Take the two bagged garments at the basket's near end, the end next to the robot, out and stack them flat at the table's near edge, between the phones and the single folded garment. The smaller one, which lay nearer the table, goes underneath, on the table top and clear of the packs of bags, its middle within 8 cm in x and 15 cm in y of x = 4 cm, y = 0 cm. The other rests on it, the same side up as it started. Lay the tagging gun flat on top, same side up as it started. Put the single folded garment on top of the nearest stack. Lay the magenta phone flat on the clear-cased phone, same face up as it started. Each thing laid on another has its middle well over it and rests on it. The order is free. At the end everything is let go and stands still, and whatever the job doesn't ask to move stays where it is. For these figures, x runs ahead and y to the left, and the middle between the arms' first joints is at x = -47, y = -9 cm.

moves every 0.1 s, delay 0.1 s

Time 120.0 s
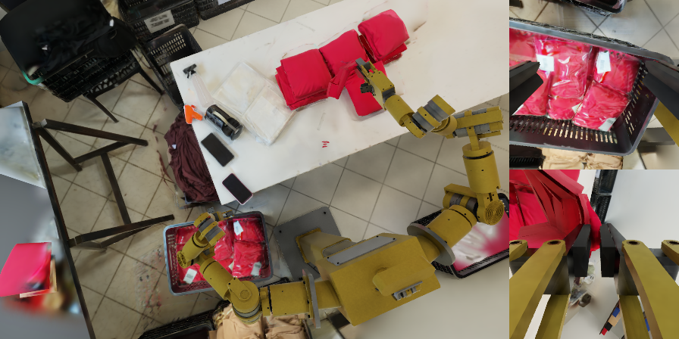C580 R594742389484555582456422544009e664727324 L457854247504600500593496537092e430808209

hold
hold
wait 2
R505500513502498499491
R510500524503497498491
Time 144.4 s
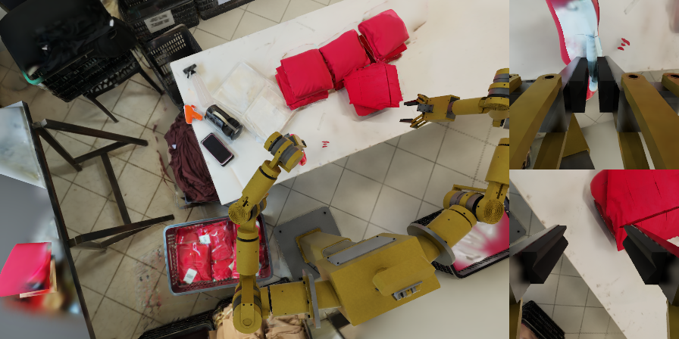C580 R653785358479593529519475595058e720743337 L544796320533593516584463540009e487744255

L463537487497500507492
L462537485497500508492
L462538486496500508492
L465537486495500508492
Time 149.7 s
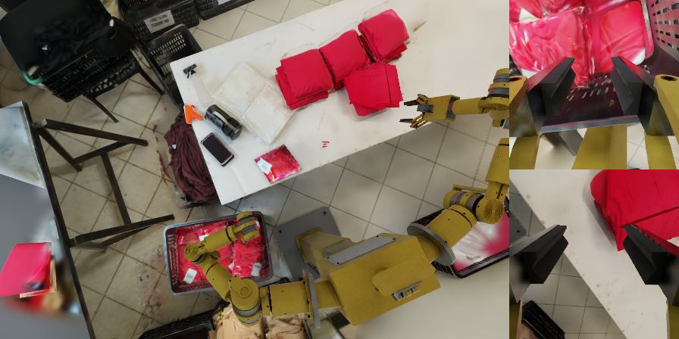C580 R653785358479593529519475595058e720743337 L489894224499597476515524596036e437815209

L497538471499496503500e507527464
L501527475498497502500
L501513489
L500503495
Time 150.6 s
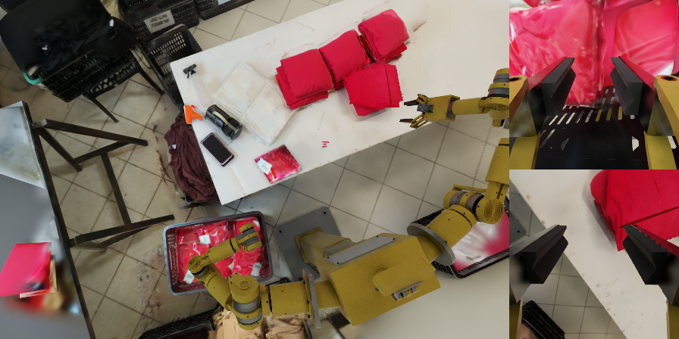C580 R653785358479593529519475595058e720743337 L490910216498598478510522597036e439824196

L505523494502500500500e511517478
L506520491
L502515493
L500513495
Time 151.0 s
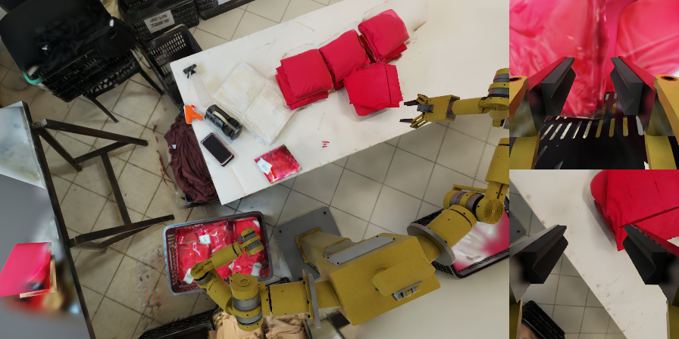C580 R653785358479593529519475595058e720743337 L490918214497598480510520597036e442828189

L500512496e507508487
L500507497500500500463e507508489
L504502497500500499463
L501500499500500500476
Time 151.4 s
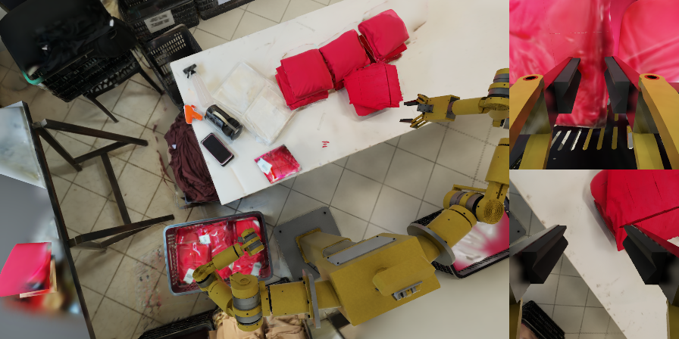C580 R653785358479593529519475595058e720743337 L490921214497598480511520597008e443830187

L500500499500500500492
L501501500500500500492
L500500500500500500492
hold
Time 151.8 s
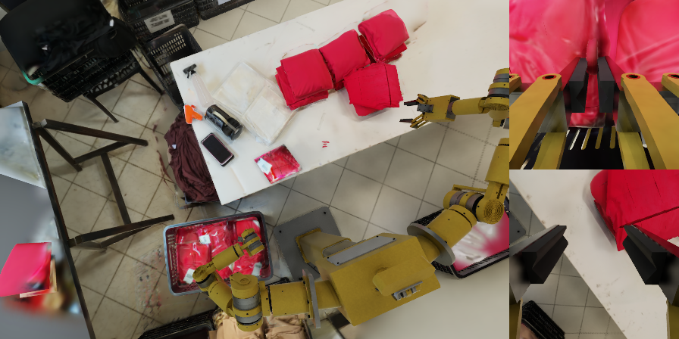C580 R653785358479593529519475595058e720743337 L490921213497598480510520597009e443830187

hold
hold
hold
hold
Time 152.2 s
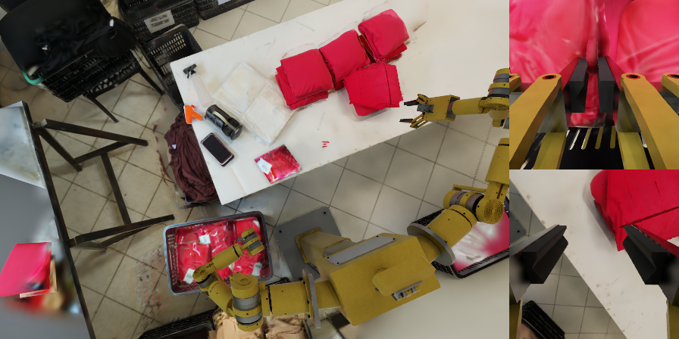C580 R653785358479593529519475595058e720743337 L490921213497598480510520597009e443830187

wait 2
L500488503499501498492
L499475506498503496492
L498456513498504493492
L496442518498505491492
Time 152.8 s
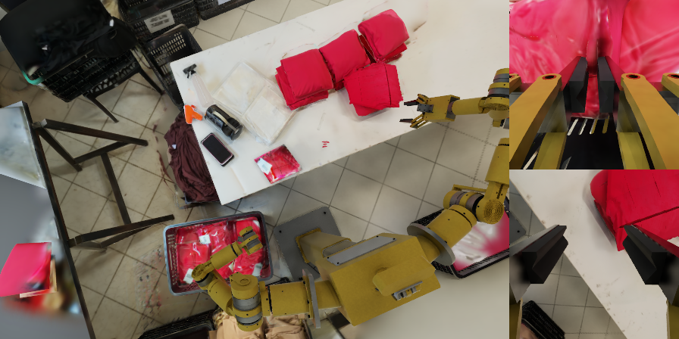C580 R653785358479593529519475595058e720743337 L491911213503597475517524596009e441827190

L495436523499506490492e492487523
L496434524499507490492e496488527
L502434524501509490492
L502434525504512491492
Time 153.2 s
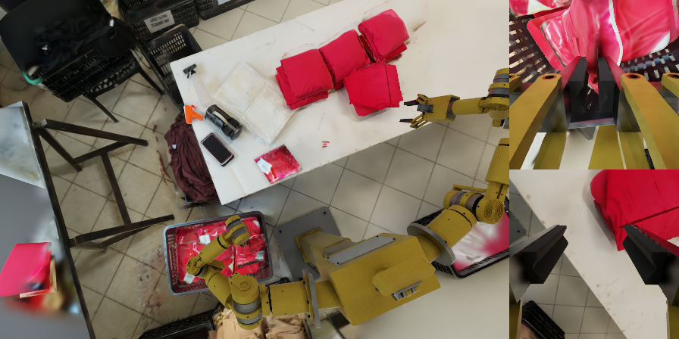C580 R653785358479593529519475595058e720743337 L489883220514594470531524592009e437820201

L503434526508516491492
L505434526511518492492
L507435526513520493492
L508434526515521492492
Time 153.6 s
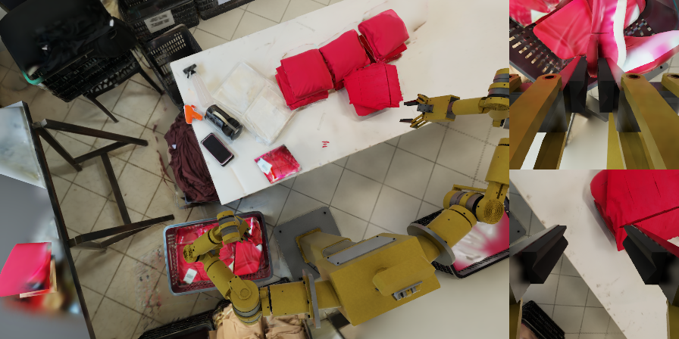C580 R653785358479593529519475595058e720743337 L491859227519595476554511584009e436810215

L511434526515518493492e494449532
L514435525514515494492e495444530
L516436526513511495492
L519436525512507495492
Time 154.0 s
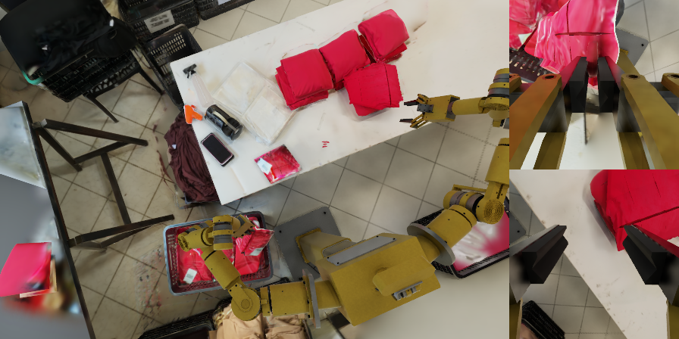C580 R653785358479593529519475595058e720743337 L496832236524596489574490566009e435790229

L522437524510504495492
L525438524509502496492
L526438523509501496492e510443513
L526438523509501495492e510444507
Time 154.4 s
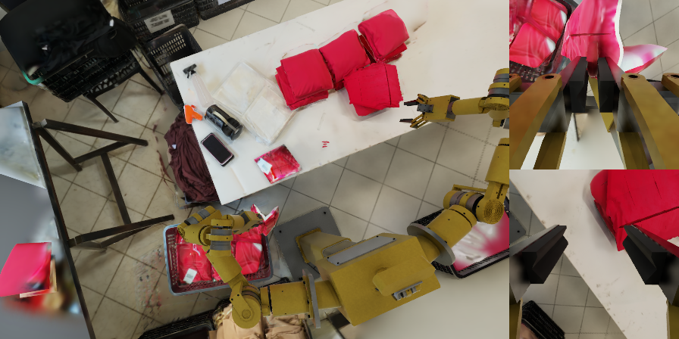C580 R653785358479593529519475595058e720743337 L508802247532595502576474560009e441767239

L521439526509501496492
L521440528509502497492
L512451541508504498492
L501462552506507500492
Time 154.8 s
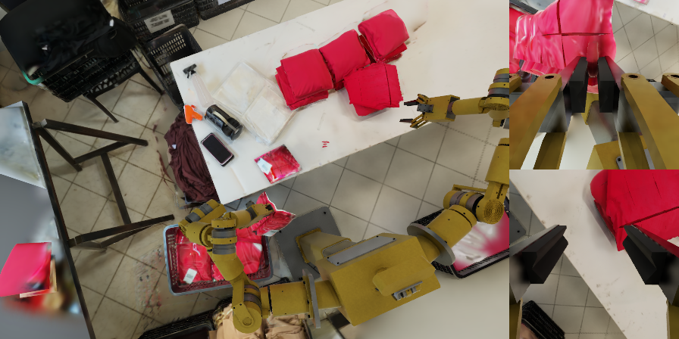C580 R653785358479593529519475595058e720743337 L515778261537592513577462552009e448749242

L491478557503507502492e519479505
L485489560502507503492e517480503
L480495562502507503492
L482496561502507504492
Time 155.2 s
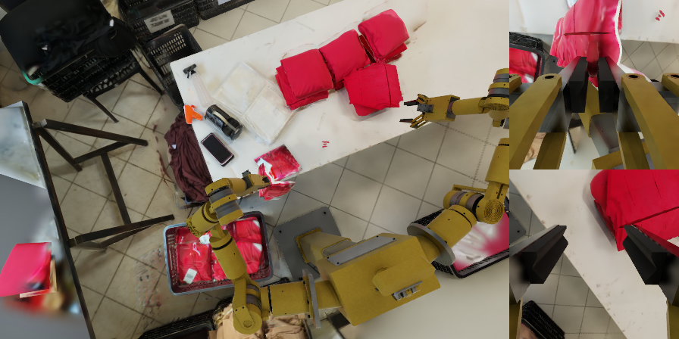C580 R653785358479593529519475595058e720743337 L508772288535593513584463539009e458740245

L498508552500505503492
L514517543500503502492
L527528531
L537535521499501501492
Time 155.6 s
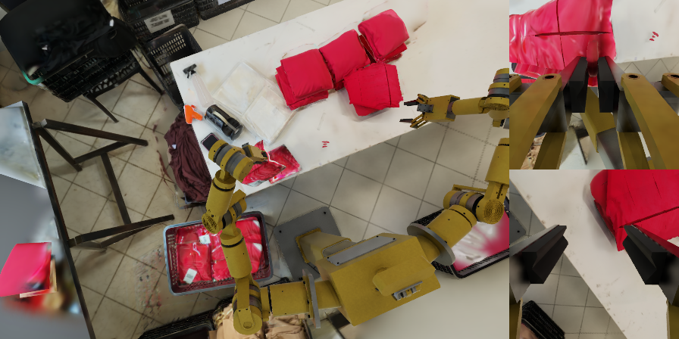C580 R653785358479593529519475595058e720743337 L511778307532594513587465534009e471736249

L538538518
L539538517
L538538515500501500492
L536537512
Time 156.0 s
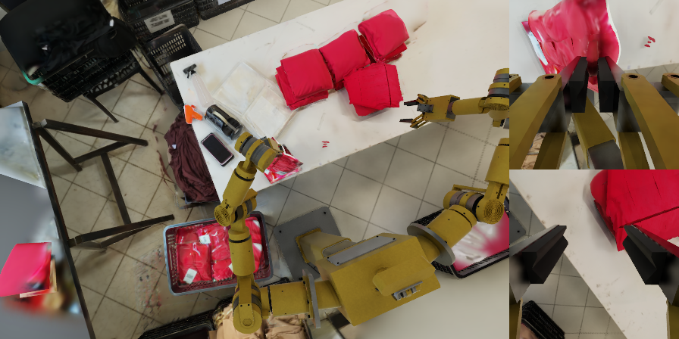C580 R653785358479593529519475595058e720743337 L527793316532594513588465533009e480744254

L534537512
L534537512
L530534509499501502492
L526532507
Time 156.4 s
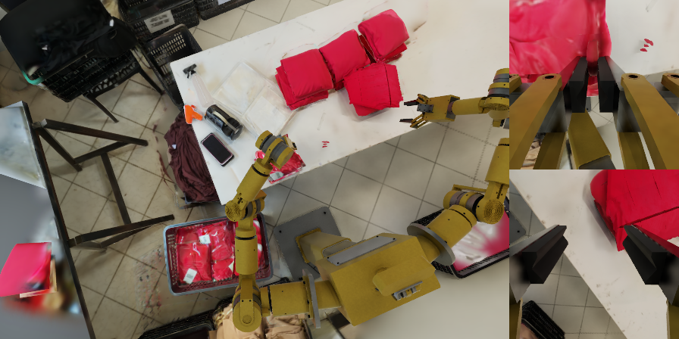C580 R653785358479593529519475595058e720743337 L541808321531594513588466532009e488752257

L524531507498500502492
L522531506e529504500
L519526504499500502492
L513522502
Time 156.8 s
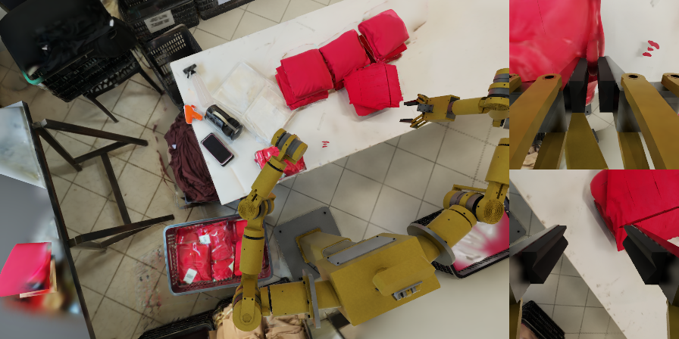C580 R653785358479593529519475595058e720743337 L550820325529595511589469533009e498755257

L512520501499501501492
L511519501499501501492
L507510500
L502503499
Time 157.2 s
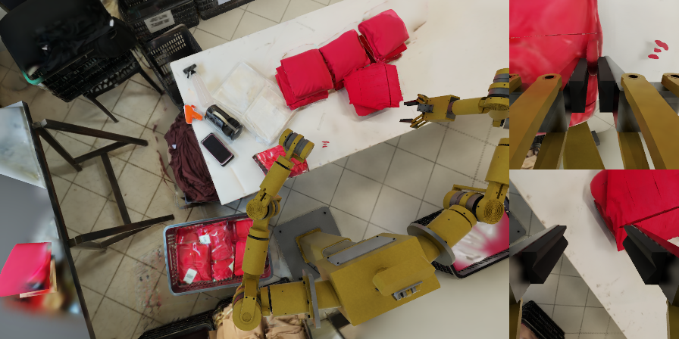C580 R653785358479593529519475595058e720743337 L554826325528595510590470532009e504757257

hold
hold
hold
L500500500500500500524
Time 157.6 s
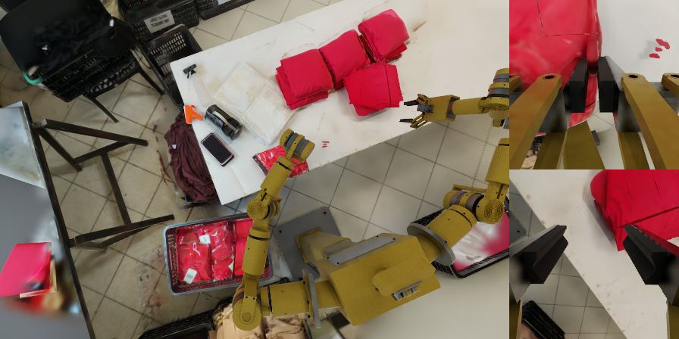C580 R653785358479593529519475595058e720743337 L554826325528595510590470532009e504757257

L500500500500500500524
L500500500500500501519
hold
hold
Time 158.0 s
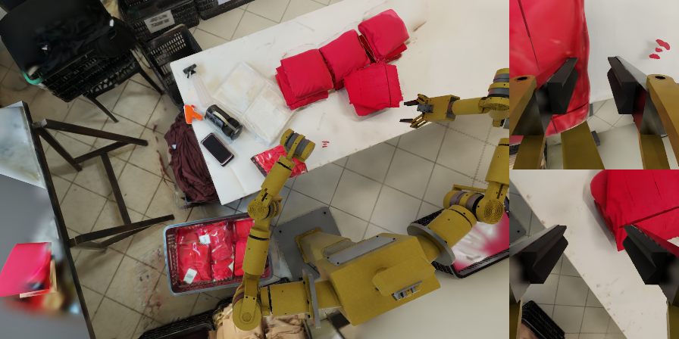C580 R653785358479593529519475595058e720743337 L554827326528596510590470532030e505757257

hold
hold
L500487499
L499474498
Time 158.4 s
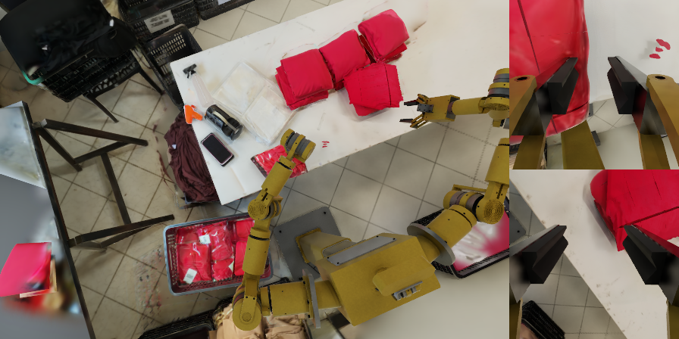C580 R653785358479593529519475595058e720743337 L553826325527596510590471533030e504756257

L489465499503500501508e489481499
L480462499504500502508e472485501
L454474501508500505507
L438485502511500508500
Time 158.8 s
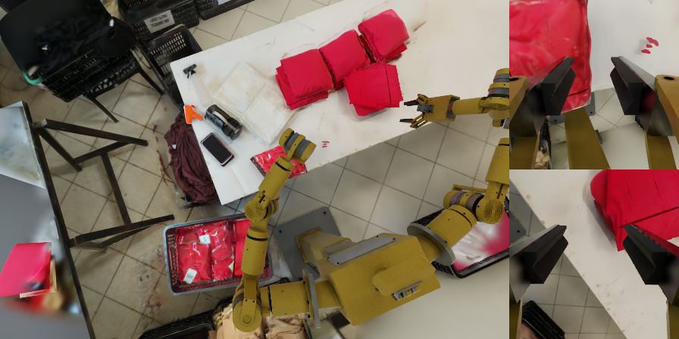C580 R653785358479593529519475595058e720743337 L548813324525596514591472531037e499751256

L427492501511501509505
L428492501511500508500
L430492501512500508500
L429492501512500508500
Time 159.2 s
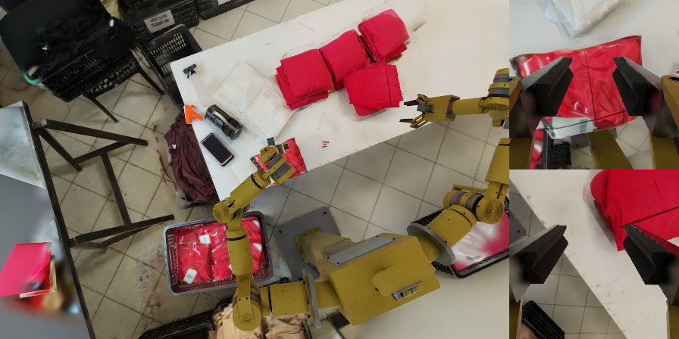C580 R653785358479593529519475595058e720743337 L516808324511594532595481524041e469757253

L429495503512500508500
L429498504513500508500
L429502506513500507500
L430505507513500507500
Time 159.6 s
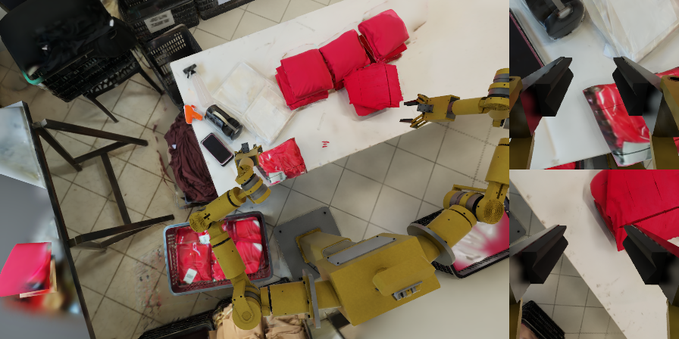C580 R653785358479593529519475595058e720743337 L487806326500587550597488520041e448766243

L429508508514500506500
L429511509515501506500
L428513509515500506500
L429515508514500506500
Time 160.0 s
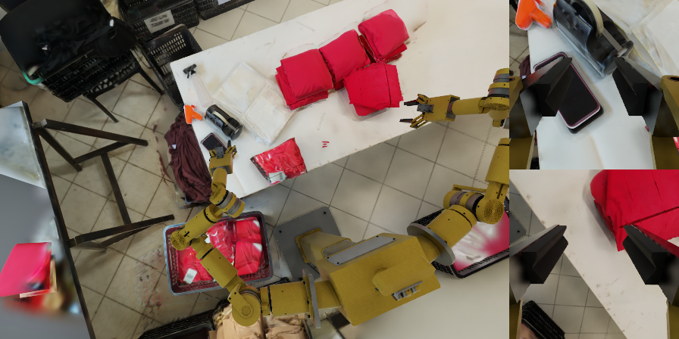C580 R653785358479593529519475595058e720743337 L459807332494571570599493515041e430779224

L428517508514500506500
L428519509514500506500e479531439
L439529515513500505500e489530449
L452538522512500503500
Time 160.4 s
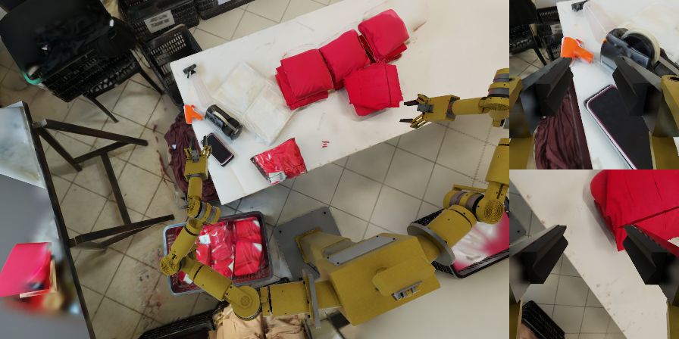C580 R653785358479593529519475595058e720743337 L435810338491553584599498511041e421791204

L465546526510501502500
L477547530510502501500
L485541524507501501500
L491533518505501500500
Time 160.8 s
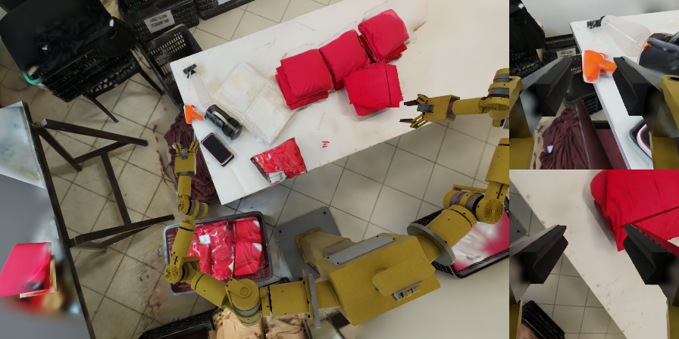C580 R653785358479593529519475595058e720743337 L420827351491536593600501509041e422803195

L497517510
L499508501
hold
hold
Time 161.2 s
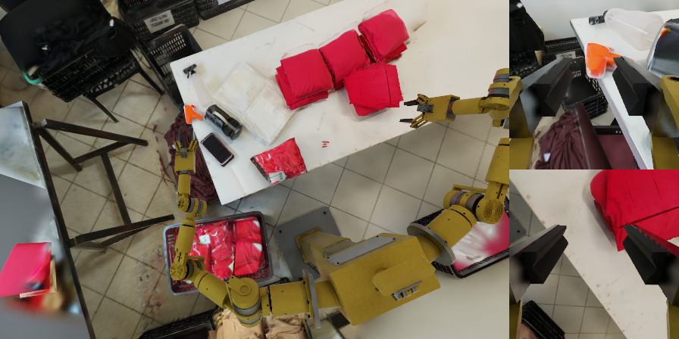C580 R653785358479593529519475595058e720743337 L418831353492534594600500509041e425807197

hold
L500508509500501500500
L499515517
L499519522499502500500
L500521525
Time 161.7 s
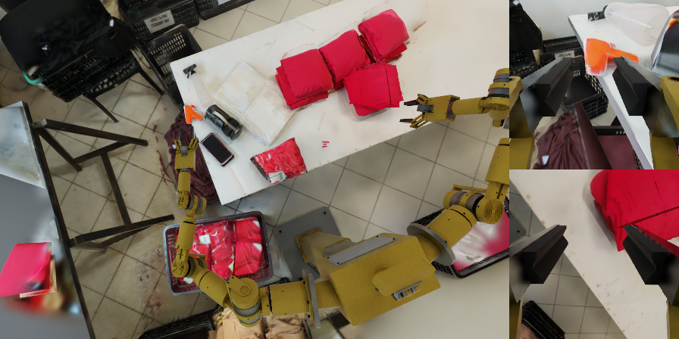C580 R653785358479593529519475595058e720743337 L419837359494535594600500506041e427807201

L498514522
L501509518
L501507515
L500506514
